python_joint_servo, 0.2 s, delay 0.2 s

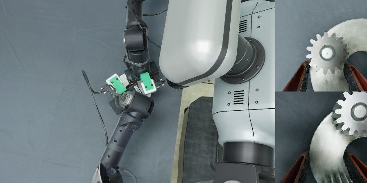R joints 8 144 -45 -29 -79 -20, 226 -91 43, -14 26 -95, 88 47 0, 44. L joints -2 164 -52 64 90 -60, 295 -29 41, 33 -33 -88, -69 -72 1, 44. Camera 197 242 991, 5 -30 -95, -99 -15 0
right.servo_j([0.133, 2.520, -0.785, -0.506, -1.386, -0.352])
right.gripper.move(0.044)
left.servo_j([-0.029, 2.860, -0.906, 1.114, 1.577, -1.056])
left.gripper.move(0.044)

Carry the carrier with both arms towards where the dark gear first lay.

right.servo_j([0.107, 2.455, -0.738, -0.531, -1.371, -0.336])
right.gripper.move(0.020)
left.servo_j([-0.011, 2.921, -0.944, 1.118, 1.592, -1.031])
left.gripper.move(0.020)
